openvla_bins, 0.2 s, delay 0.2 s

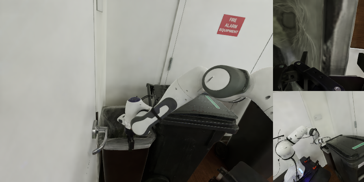R -49 352 862, -11 89 43, 20 45 -87, 88. Camera 591, 12 -88 -46

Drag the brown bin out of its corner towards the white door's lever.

128 128 128 128 128 128 255
